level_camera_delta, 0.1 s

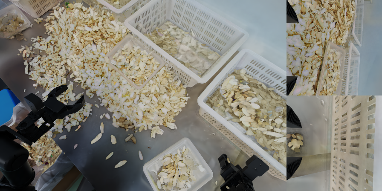R 393 765 -5, 39 82 42, 74 0 -68, 57. L -294 629 292, 49 29 82, 86 -2 -51, 94. Camera 815, 0 92 39, 100 0 0

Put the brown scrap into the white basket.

R501510502500500500501
